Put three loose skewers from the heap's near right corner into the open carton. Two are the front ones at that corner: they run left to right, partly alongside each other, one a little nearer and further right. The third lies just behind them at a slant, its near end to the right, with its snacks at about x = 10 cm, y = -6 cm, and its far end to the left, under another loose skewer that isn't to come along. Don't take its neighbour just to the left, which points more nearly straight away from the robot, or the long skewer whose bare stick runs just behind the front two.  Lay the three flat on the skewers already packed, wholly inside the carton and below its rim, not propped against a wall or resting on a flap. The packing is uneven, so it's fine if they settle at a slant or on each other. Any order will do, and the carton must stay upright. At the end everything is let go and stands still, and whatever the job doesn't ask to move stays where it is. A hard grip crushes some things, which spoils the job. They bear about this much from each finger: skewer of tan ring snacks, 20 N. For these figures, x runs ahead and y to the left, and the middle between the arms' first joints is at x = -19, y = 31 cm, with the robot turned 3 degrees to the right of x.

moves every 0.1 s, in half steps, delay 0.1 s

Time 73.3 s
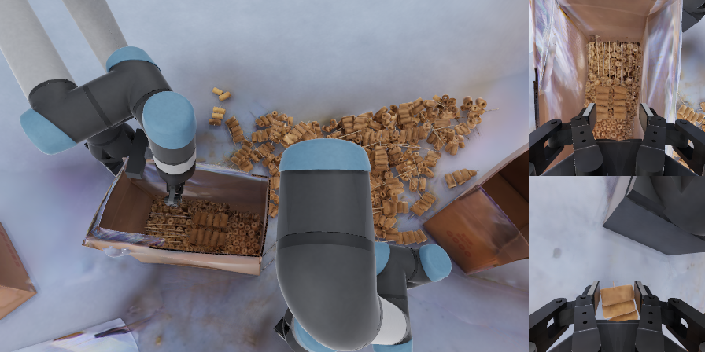C566 R566760275461592490413467538039 L454684323482598502508500600049

R493484457504502507500
R493484457504502507500
R495484459504502507500
R494488467503500506500
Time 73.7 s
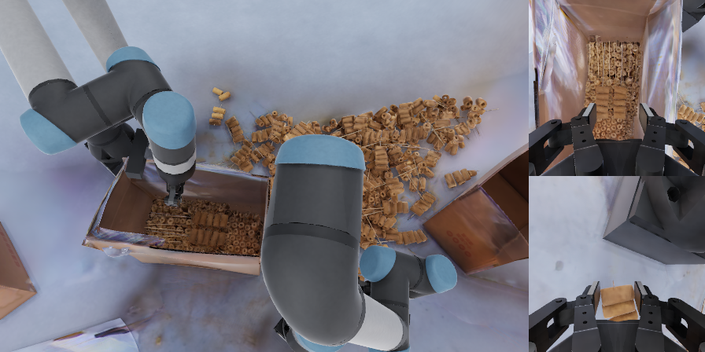C566 R565758270458590492415464538039 L454684323482598502508500600049

R497480476503500506500
R498470486501500507500
R500462492501502507500
R503454494501502507500
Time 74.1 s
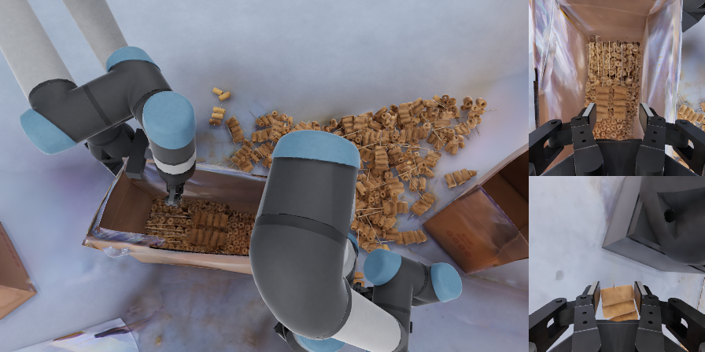C566 R564756267456589493416461538039 L454684323482598502508500600049

R504452496501502510500
R504450496501502510500
R503448497501502510500
R503460497500502506500
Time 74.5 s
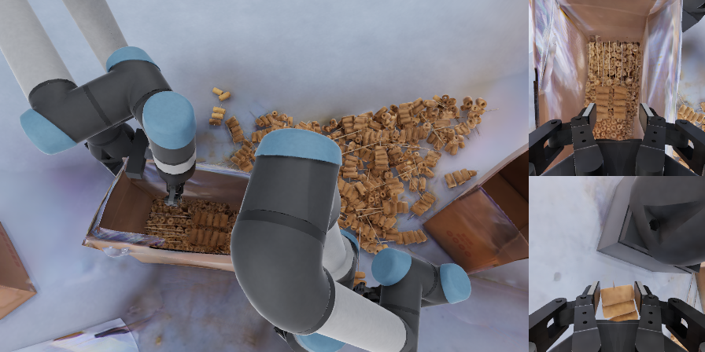C566 R564750267452587494418458538039 L454684323482598502508500600049

R503472497
R504484499
R504490499
R504494499
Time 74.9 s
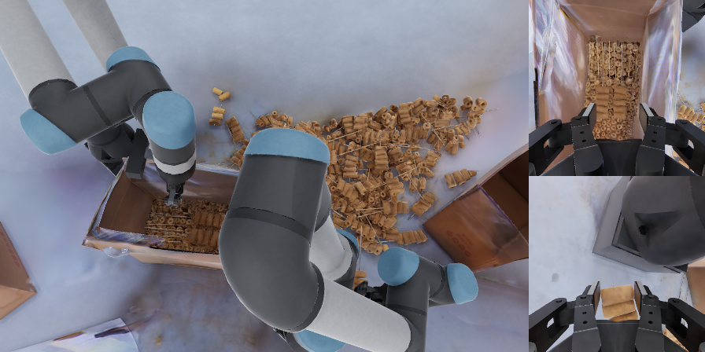C566 R564747267451587494419456539039 L454684323482598502508500600049

R504496499
R504498499
hold
hold
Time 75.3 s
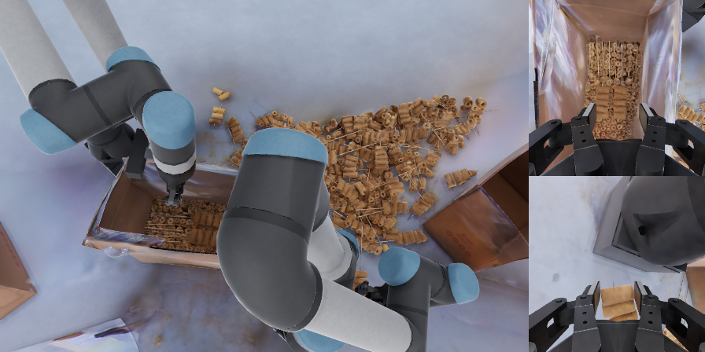C566 R564747267451587494419457539039 L454684323482598502508500600049

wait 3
R508502509503500497500
R528500531508498488500
R559498570515496475500
R591490620527492462500
R612474675540486449500
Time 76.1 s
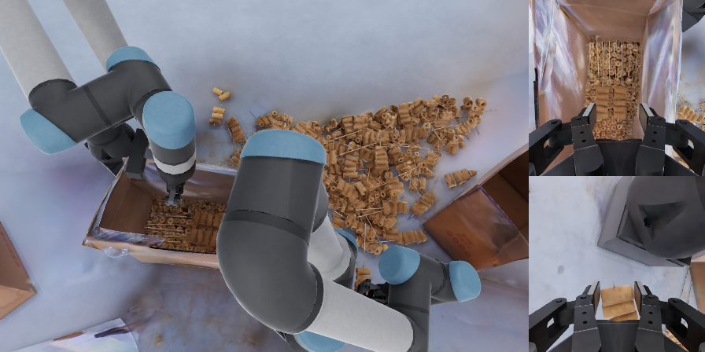C566 R569747272457590497416461537039 L454684323482598502508500600049

R619452727555480441500
R591456691547482454500
R577434723556478454500
R553412744564474457500
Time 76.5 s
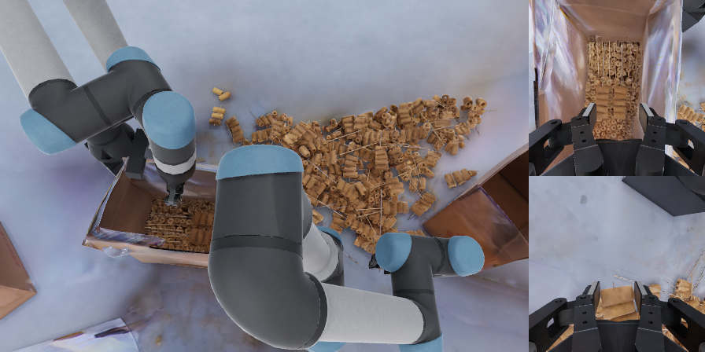C566 R583741299479597516405476522039 L454684323482598502508500600049

R534424700552478468500
R514406716558474471500
R491396712559470476500
R473394701556470478500
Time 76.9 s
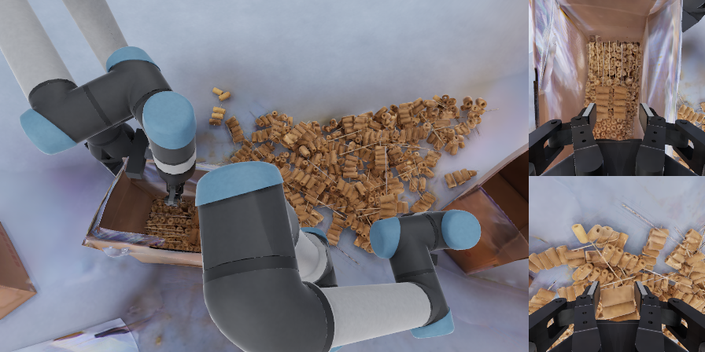C566 R587731325489592537401486507039 L454684323482598502508500600049

R469408664547474484500
R473434612533482489500
R480458567520488495500
R489478535511494498500
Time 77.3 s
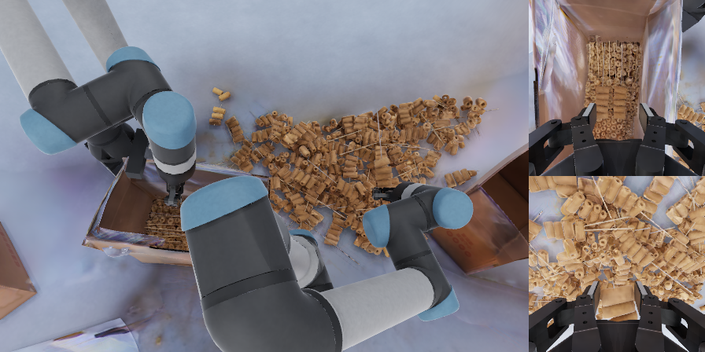C566 R584722340490586550400491497039 L454684323482598502508500600049

R494490517
R497494508
R498498504
hold
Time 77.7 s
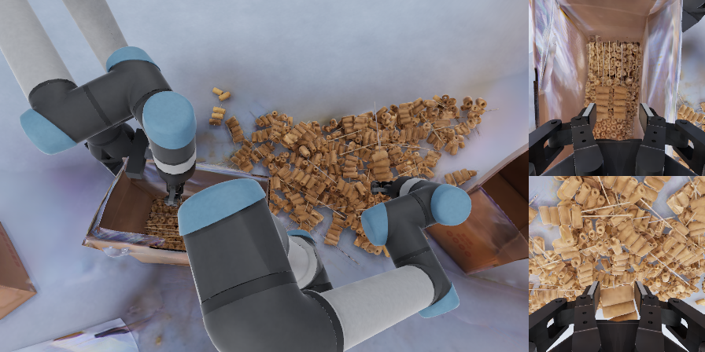C566 R583721342490585552400491496039 L454684323482598502508500600049

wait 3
L503500500
L514498498500504497500
L531496493499510496500
L556496487497516494500
L581494482498524491500
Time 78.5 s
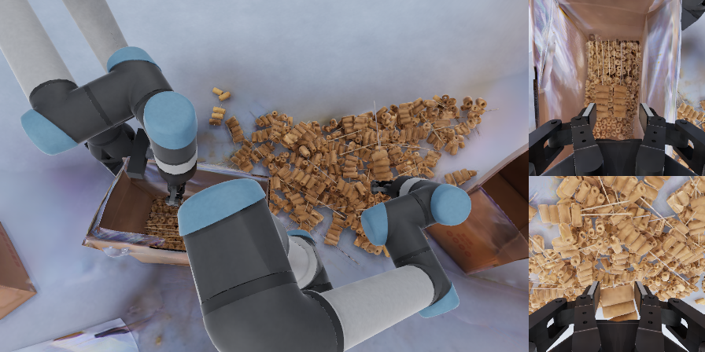C566 R583721342490585552401491495039 L456683323483599502510500600049

L606494479498532489500
L630494479498538489500
L652498480498544486500
L673500485499548484500
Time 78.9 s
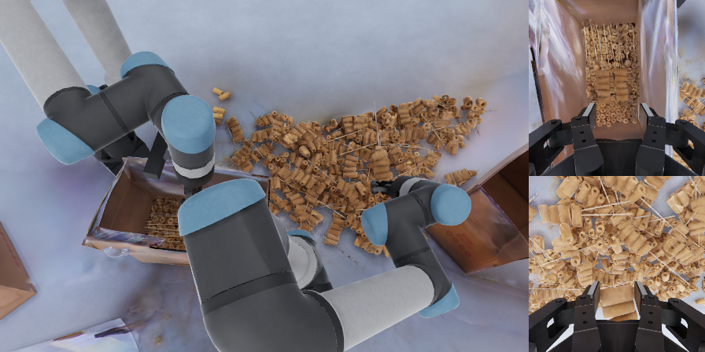C566 R583721342490585552400491495039 L472683320489599503526500597049

L692506490501554483500
L710510498504558483500
L722516508506560483500
L731524518509562483500
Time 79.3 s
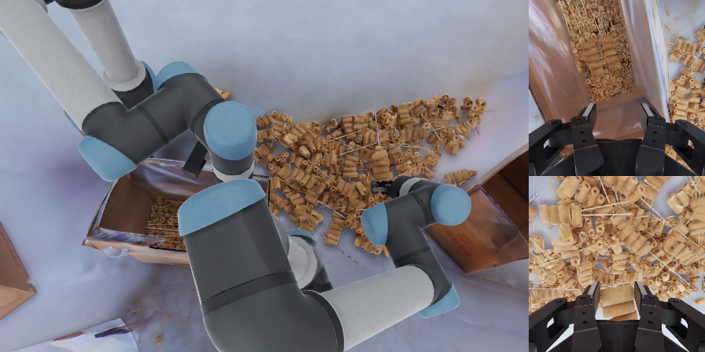C566 R583721342490585552400491495039 L496683320497600506547497588049

L738530531512564484500
L742538544513564485500
L741544558516564488500
L738550572519564488500
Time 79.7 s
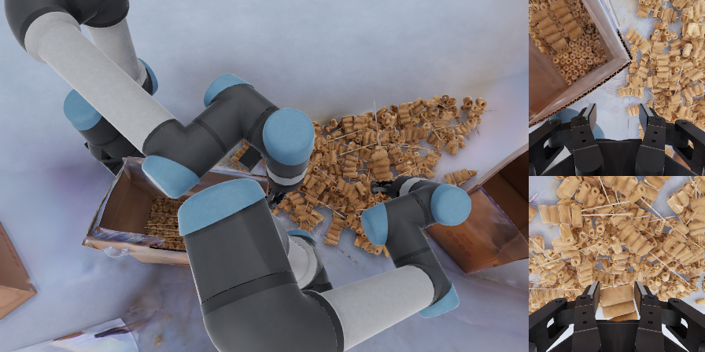C566 R583721342490585552400491495039 L524687324505599511569489572049

L730556585522562491500
L720560594523560492500
L707562601523556495500
L691562604523552498500
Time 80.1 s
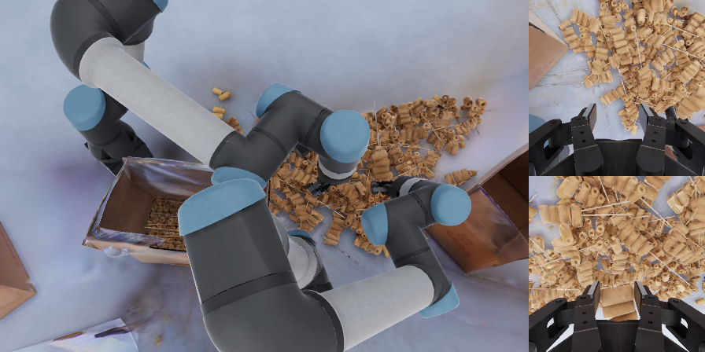C566 R583721342490585552400491495039 L551694335512598518584481551049

L672562605523548498500
L651558603521544499500
L630554595520538501500
L607548584517532501500
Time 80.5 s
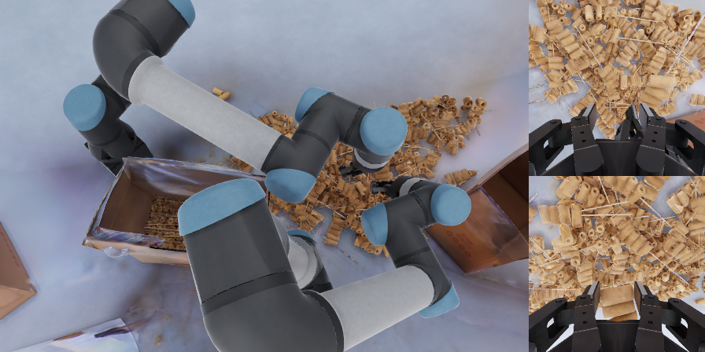C566 R583721342490585552401491495039 L568700346516596523591477534049

L585540569514526501500
L560530551510518502500
L540520531507512502500
L525512518504506502500
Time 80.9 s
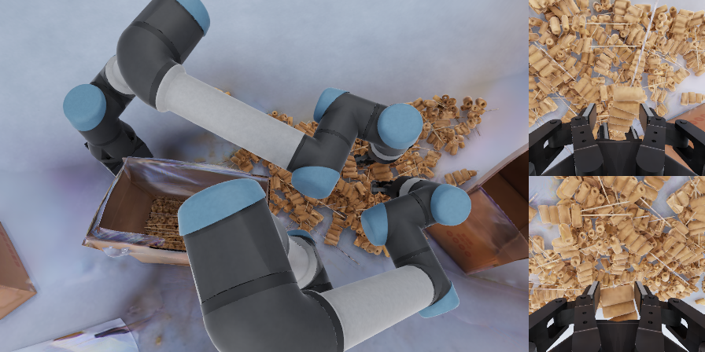C566 R583721342490585552401491495039 L577704354518595526594476523049

L514508509
L507506505
L503504503
L501504501
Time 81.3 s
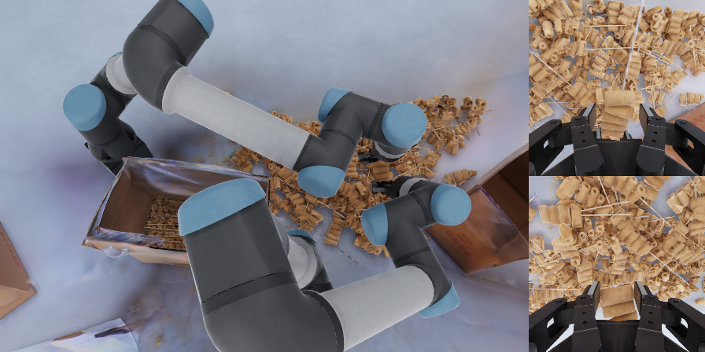C566 R583721342490585552401491495039 L579705355518595527594476522049

hold
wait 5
L505526509
L517572528500500497500
L521598538502500496500
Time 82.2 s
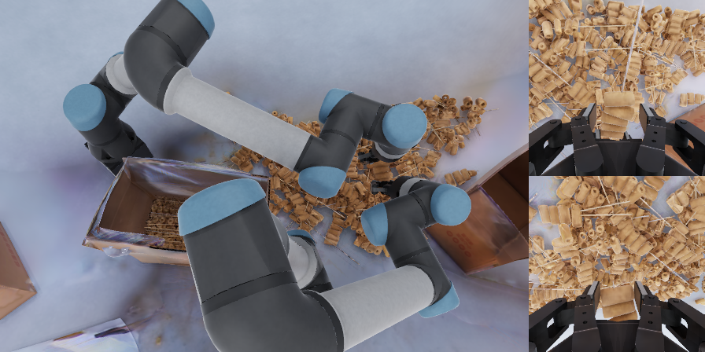C566 R583721342490585552401491495039 L580707355518595527595476522049

L518588532
L512564525
L505538514
L502520509
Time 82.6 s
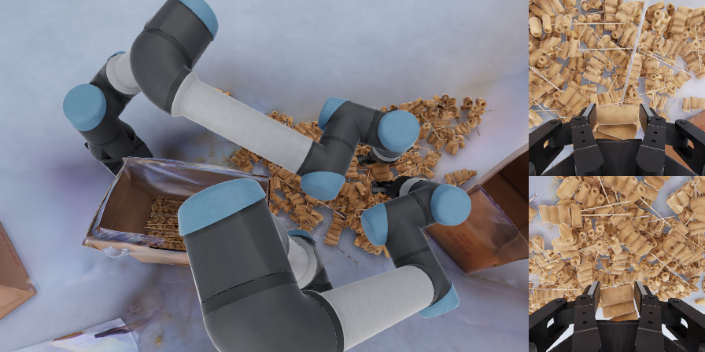C566 R583721342490585552401491495039 L582716359519594528594474522049

L501512504
L500508503
L499506501
hold
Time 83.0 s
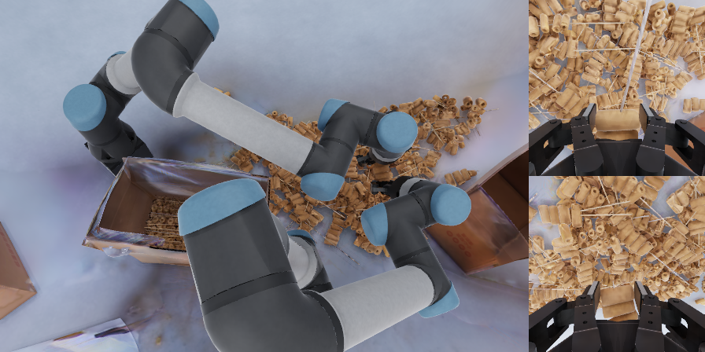C566 R583721342490585552401491495039 L582718360519594528594474522049

hold
hold
hold
L501496499
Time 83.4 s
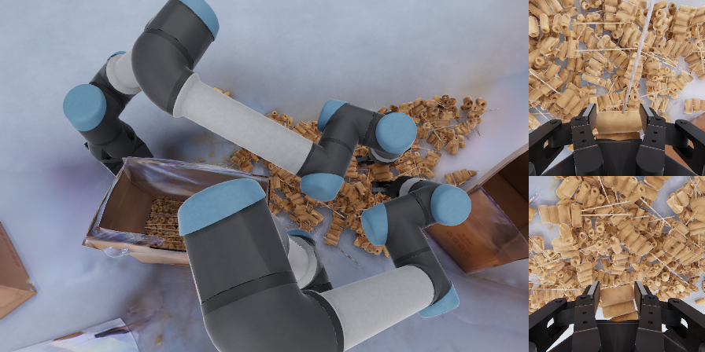C566 R583721342490585552401491495039 L582718360519594528594474522049

L501496499
L501496499
L501496499
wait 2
L500498500500500500486
L499500499500500500486
L499500499500500500486
hold
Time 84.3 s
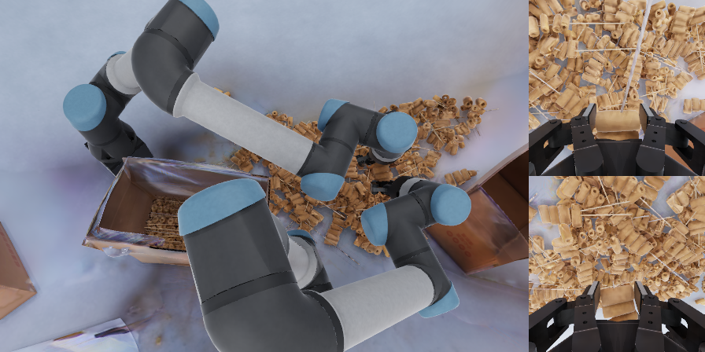C566 R583721342490585552401491495039 L582718360519594528594474522038

L500500500500500500495
hold
hold
hold
